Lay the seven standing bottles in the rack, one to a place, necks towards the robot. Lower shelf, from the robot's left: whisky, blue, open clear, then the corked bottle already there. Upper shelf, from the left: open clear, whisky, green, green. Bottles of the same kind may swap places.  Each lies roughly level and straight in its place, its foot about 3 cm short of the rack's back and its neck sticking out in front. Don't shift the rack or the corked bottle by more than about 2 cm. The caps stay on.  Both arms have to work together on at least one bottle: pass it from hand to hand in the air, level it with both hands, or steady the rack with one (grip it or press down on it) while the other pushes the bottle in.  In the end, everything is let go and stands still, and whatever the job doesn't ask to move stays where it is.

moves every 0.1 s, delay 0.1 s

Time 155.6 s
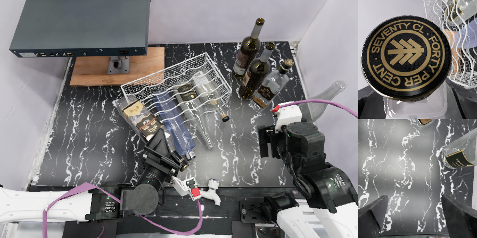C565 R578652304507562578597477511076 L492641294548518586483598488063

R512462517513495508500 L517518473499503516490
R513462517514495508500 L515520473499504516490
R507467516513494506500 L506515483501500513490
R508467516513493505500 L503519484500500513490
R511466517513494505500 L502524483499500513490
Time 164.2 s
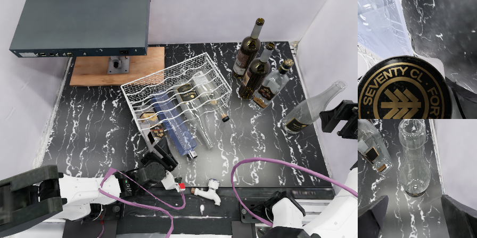C565 R614633314507540591600500493076 L481689308541553574443579475062

L504502517502509494490
L505503512502508494490
L507504506501508493490
L507505504500507493490
L507508499498507494490
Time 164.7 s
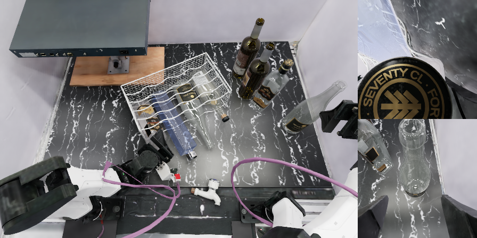C565 R614633314507540591600500493076 L478690316540552575443579477062

L506512495496507496490
L506514492495507496490
L506514491495507497490
L505515491495507497490
L505515491495507497490
L505514491495507497490
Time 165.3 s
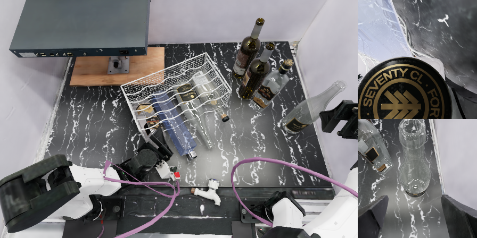C565 R614633314507540591600500493076 L478690317541551576443579477062

L506511493496507497490
L507507495498506496490
L508506495498506496490
L509505495498506495490
L509505495498506495515
L509505495498506495515
L509505495498506495514
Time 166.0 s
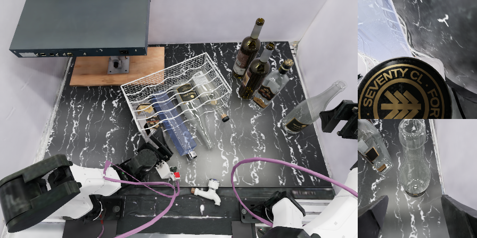C565 R614633314507540591600500493076 L478690317541550576444580478068

L508510493496507496500
L506513492495507498500
L507513492495507498500
L506513492494506499500
L506512493494506500500
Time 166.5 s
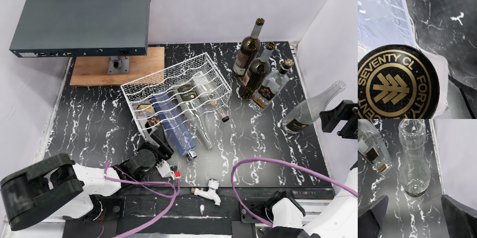C565 R614633314507540591600500493076 L478689318543547577446582480076

L505509494495505500500
L503509494496504500500
L502508495496503501500
L500507495497501501500
L499507496497501502500
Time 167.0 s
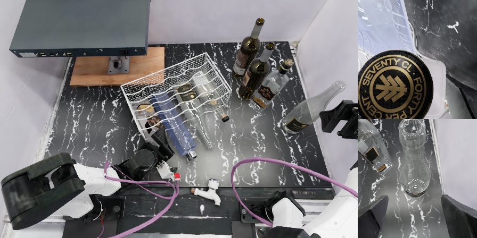C565 R614633314507540591600500493076 L480689317547547575447583481076

L498506497498500502500
L498506497498500502500
L498506497498500502500
L498506497498500502500
L498506497498500502500
L498505498498500502500
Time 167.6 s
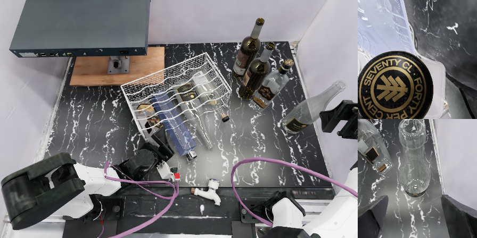C565 R614633314507540591600500493076 L480690317547548574448583480076

L498505498
L498505498499500503500
L499505498499501503500
L498505498
L497505499499500503500
L498505498
L498505498
L498504499
L498503499
L498503499
L498503499
L498503499
L498503499
L498503499
L498503499
L498503499
L498503499
L497504498
L495504497498499503500
L494503496498499503500
L493503495498499503500
L491501493499499503500
L489499491
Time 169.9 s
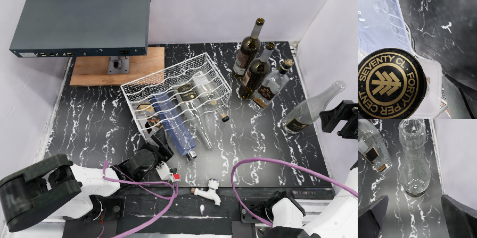C565 R614633314507540591600500493076 L479690316546550573446582478075

L485496488500498502500
L484493486500498503500
L481489483500497502500
L478485480500497502500
L478482480501496500500
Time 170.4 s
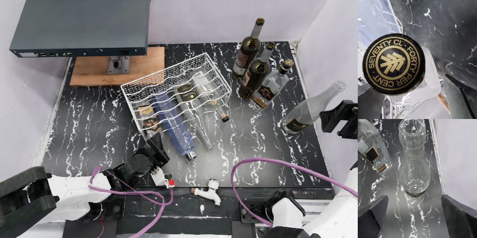C565 R614633314507540591600500493076 L474689309546554571442579477077

L478479482501495499500
L484475488502494496500
L490470493503493492500
L496458497504491486500
L500445500505490480500
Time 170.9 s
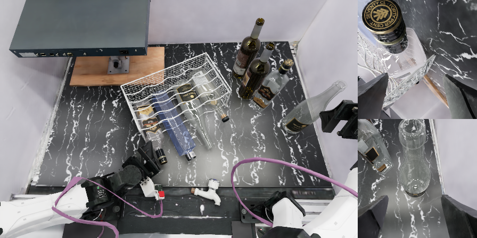C565 R614633314507540591600500493076 L467687301544559568439575475077

L502427506505488472500
L502412511506486465500
L503425513506488470500
L496428515505486470500
L489429519504484469500
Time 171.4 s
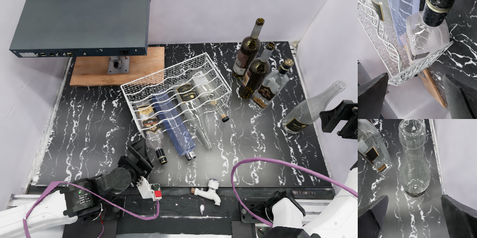C565 R614633314507540591600500493076 L466672299549550571457585469077

L485419523505482465500
L493423520507486467500
L494420520509487466500
L493421521509488466500
L494430519509490470500
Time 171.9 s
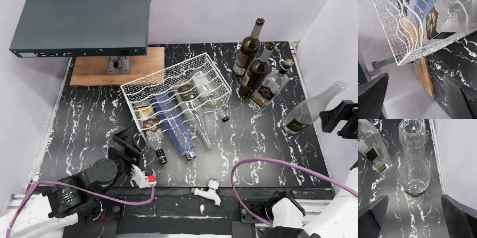C565 R614633314507540591600500493076 L460660305545543578481590461077

L492420522511488467500
L491415523512488465500
L493421520512490468500
L490415523513488466500
L497429516513493473500
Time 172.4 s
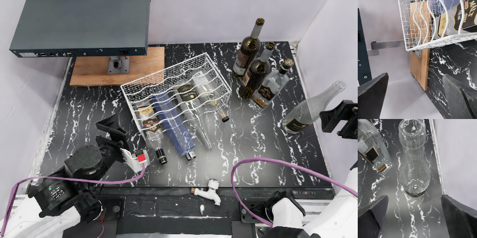C565 R614633314507540591600500493076 L455648310541536584506591458077

L491421521514490470500
L494427517515493474500
L487417521517490471500
L493425516517493475500
L489419519518491474500
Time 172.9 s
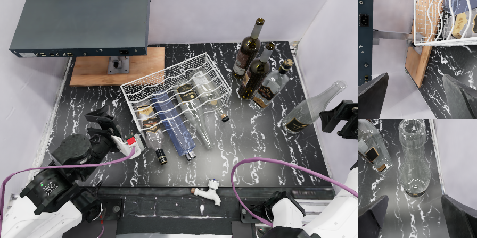C565 R614633314507540591600500493076 L452641315537533587522588457077

L494426515519493478500
L489421517519491476500
L492427514520493479500
L489427513520493481500
L489429512521493484500
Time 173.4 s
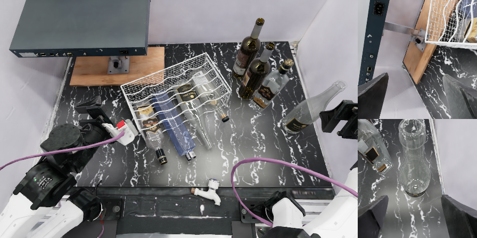C565 R614633314507540591600500493076 L448634319532529590536584460077

L491432510520494486500
L494435509520495487500
L496438507520497488500
L496440506520497488500
L496440506520497488500
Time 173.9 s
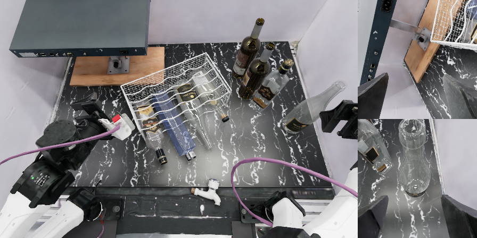C565 R614633314507540591600500493076 L447632320531528591539583461077

L497440505520497488500
L498442505520497489500
L498452505517498490500
L499466505513498493500
L499477504509499495500
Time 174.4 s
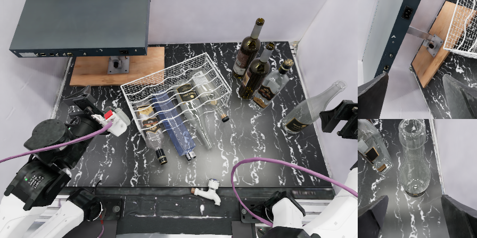C565 R614633314507540591600500493076 L447623322531518593545584469077

L500483502507499496500
L500487501506499497500
L500491501504500498500
L500495500
hold
